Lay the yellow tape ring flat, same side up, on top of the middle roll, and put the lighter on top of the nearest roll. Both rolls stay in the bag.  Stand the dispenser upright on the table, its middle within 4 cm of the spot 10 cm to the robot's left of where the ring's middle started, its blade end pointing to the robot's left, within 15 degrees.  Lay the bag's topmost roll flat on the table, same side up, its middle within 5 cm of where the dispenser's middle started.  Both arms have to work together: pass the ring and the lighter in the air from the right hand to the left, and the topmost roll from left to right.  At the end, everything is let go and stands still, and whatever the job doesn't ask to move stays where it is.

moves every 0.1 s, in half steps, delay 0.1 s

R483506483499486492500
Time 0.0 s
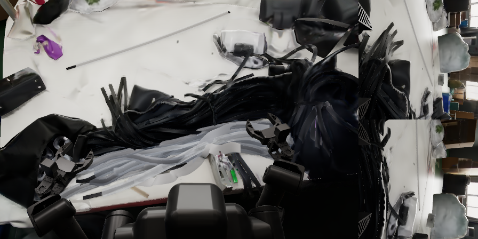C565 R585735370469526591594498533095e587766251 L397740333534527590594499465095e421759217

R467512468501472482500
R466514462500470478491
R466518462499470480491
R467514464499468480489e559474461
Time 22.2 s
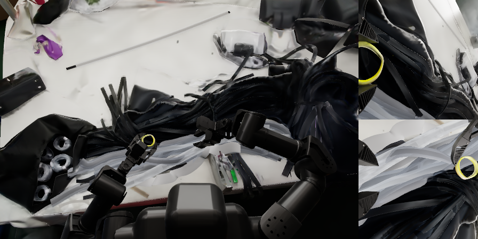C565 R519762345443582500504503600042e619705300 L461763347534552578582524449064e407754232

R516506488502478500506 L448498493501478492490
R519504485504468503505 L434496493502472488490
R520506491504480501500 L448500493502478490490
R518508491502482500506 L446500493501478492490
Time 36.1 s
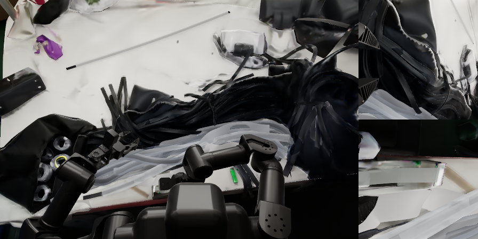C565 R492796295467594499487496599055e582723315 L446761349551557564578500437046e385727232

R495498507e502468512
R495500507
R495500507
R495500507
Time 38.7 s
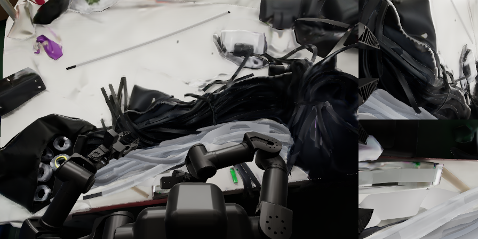C565 R493787296460592497487498599087e590716314 L446761348551557564578500437046e385727232

R541402507492484521500
R556438515496474512500
R562470518501468506500
R544492505500480502500
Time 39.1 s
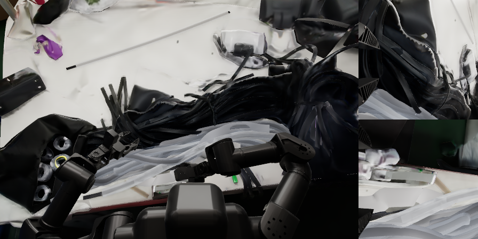C565 R504774299453587485470499595087e608706309 L446761348551557564578500437046e385727232

R544502505500480498495
R555504509500468498495
R568506515500466498493
R568508515498466498500
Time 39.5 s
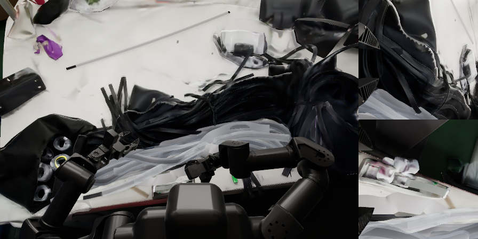C565 R514774301457587476450499587082e619701301 L446761348551557564578500437046e385727232

R568508519500466498495
R568508519500468498500e531502463
R568508519500468498500e523508469
R564508519500466498500
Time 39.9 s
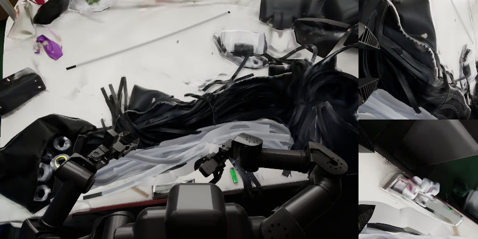C565 R530775305467588465426499568077e626699293 L446761348551557564578500437046e385727232

R563510521500466498494
R561510520500468498495
R561512520502468498492
R560512520504466501494
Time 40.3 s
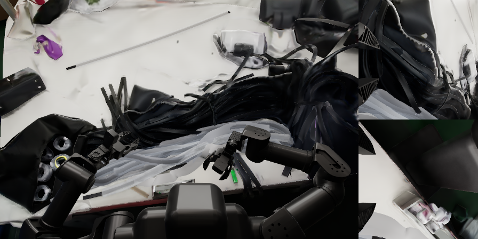C565 R541776308477589460413499549072e627699292 L446761348551557564578500437046e385727232

R558514520504466499491
R556518517502466498494
R552520515504466499490e492518509
R552522515504466499493e493518507
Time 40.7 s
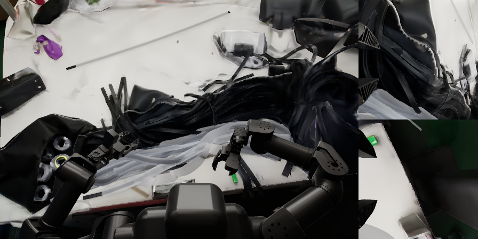C565 R554779312489590459403499524063e626700293 L446761348551557564578500437046e385727232

R544520513504466501489
R544522513506468499492
R541520511506470499488
R533518508504474499491
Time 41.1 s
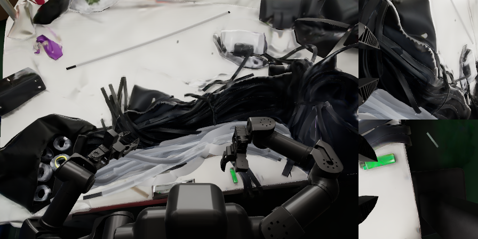C565 R563783315499592462400499499051e625702295 L446761348551557564578500437046e385727232

R525516506504478501494
R514508502502488500500
R510506502500492500493
R512508502502488500493
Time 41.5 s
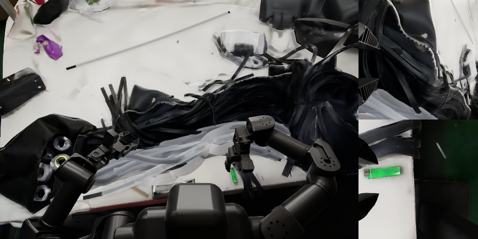C565 R568785316504593464401500488044e624703296 L446761348551557564578500437046e385727232

R512508502502488500495
R508506501500490500500
R510506502500492500500
R510506502502492500500
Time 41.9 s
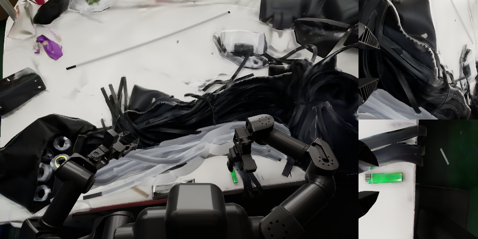C565 R571787317507594466402501480039e623703297 L446761348551557564578500437046e385727232

R510506502502492502500
R504504499
hold
hold
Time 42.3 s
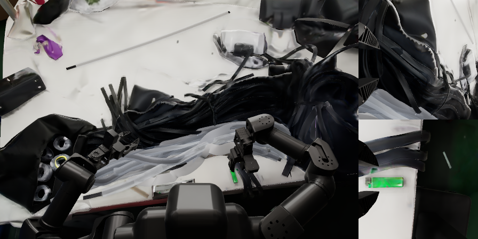C565 R572787317508594467403500477039e623704297 L446761348551557564578500437046e385727232

hold
R490522496
R487542494
R489532494
R490526496
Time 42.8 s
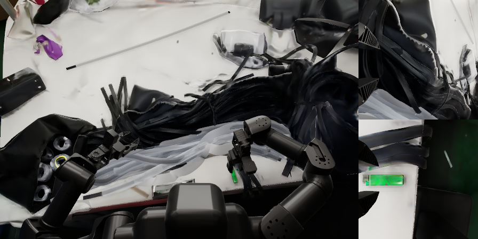C565 R570793316508594467403500477039e621706298 L446761348551557564578500437046e385727232

R488530498
R489530494
R492522497
R496518499
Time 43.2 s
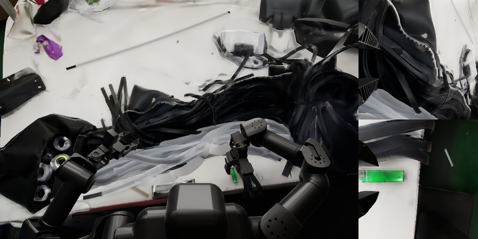C565 R569798316508594467403500477039e620709299 L446761348551557564578500437046e385727232

R498516500
R498514500
R498514500
R496514499500500500492
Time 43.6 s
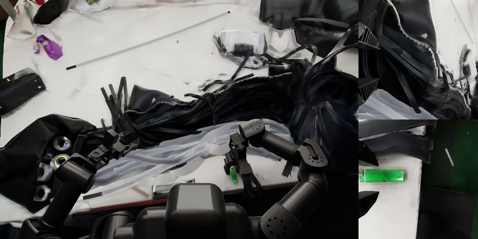C565 R569801316508594467403500477039e619710299 L446761348551557564578500437046e385727232

R498514498498500500492
R498508500498500500493
R498504500500500500479
R498502498500500500481
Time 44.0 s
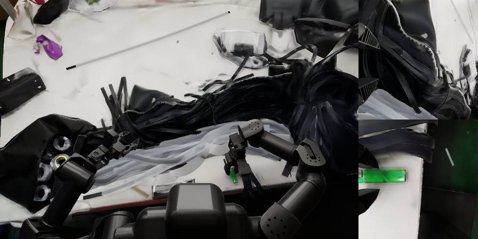C565 R569803316508594467403500477027e618711299 L446761348551557564578500437046e385727232

R498500498500500500486
R499502496500500500491
R499502496500500500491
R500502498500500500491
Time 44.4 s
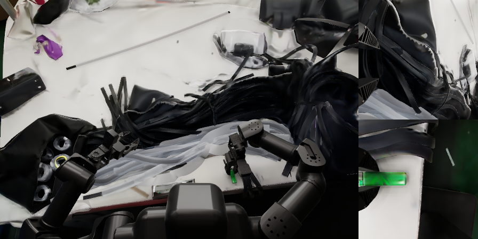C565 R568803316508594467403500477023e619710299 L446761348551557564578500437046e385727232

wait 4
R492472499
R484444499498502500490
R481428507502504500490
R471438515502514500490
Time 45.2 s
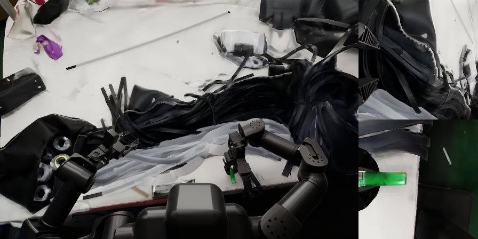C565 R566794315508594466402500479023e619708300 L446761348551557564578500437046e385727232

R456444521500522502490
R462458522500520500490
R457462525500522500490
R449460528500530500490
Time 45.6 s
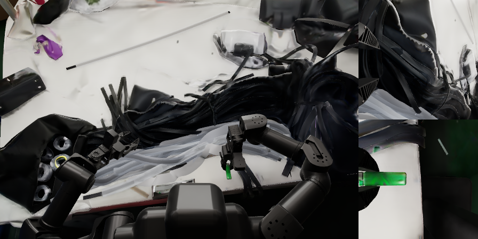C565 R558785319501593464400500496023e619704300 L446761348551557564578500437046e385727232

R464470520502520500490
R464470518502518500490
R449464524498528500490
R460470522500520502490
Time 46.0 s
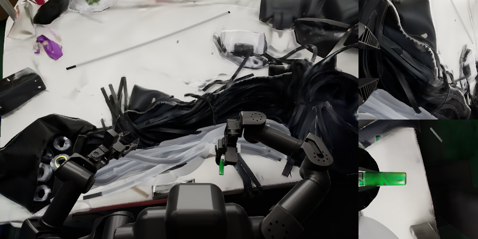C565 R548779324494593463401500516023e618702302 L446761348551557564578500437046e385727232

R462474522502518502490
R447470526500526500490
R452472522500520500490
R452476522500518502490
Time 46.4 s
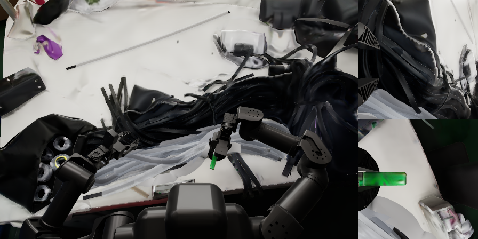C565 R540775328489593464405501531023e615701304 L446761348551557564578500437046e385727232

R442476529500526502490
R447474528502522502490
R445478525500520502490
R436480530500522502490
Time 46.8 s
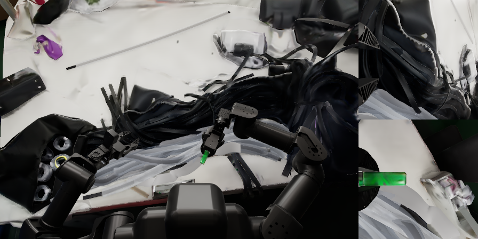C565 R529771333482592466412500547023e611700308 L446761348551557564578500437046e385727232

R438480532500522502490
R438482530500522502490 L529498495498508502500
R434484532500522502490 L557494489497514504500
R432484531500522502490 L567490487497518506500
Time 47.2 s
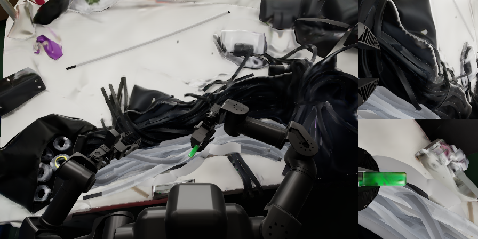C565 R516769339476592468421500561023e604699313 L452761347554558561575500434046e384725235

R462488522500512502490 L540494492497512504500
R462488520500512502490 L539492494499510504500
R445488527500520502490 L555492489497514504500
R435486528500518502490e452514518 L563490488497516504500
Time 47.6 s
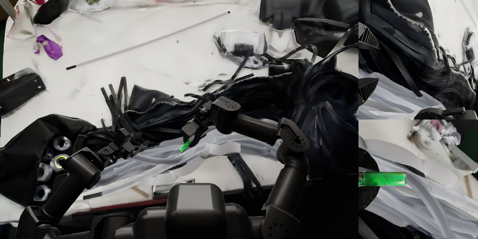C565 R506767344471591471429500570023e597700316 L462759345558561554568500427046e383722242

R460490520500512500490e470514511 L539492494499510504500
R467494513498510502490 L533490495500510502500
R467492515500512502490 L533494495500510502500
R467492515500510502490 L533494495500508502500
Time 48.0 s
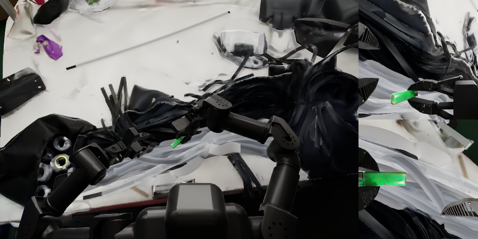C565 R497766348468591474436500577023e590701319 L471759344561563549562500422046e384723250

R474492512500508502490 L527494494500506502500
R480492511500506502490 L521492495500506502500
R483494507500504500490 L517494497
R485496508500504500490 L514496498500504500500
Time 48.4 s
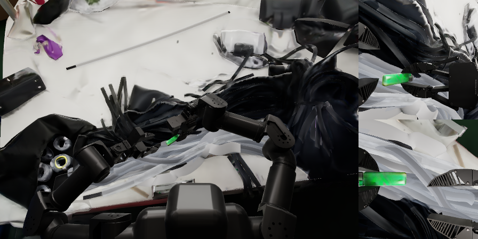C565 R493766350467591475440500580023e587702320 L475758343562564546560500420046e385726254

R487494506500504502490 L512498498
R489492506 L511498498500502502500
R489494504500504500490 L511498498
R489494504 L511496498500504500500
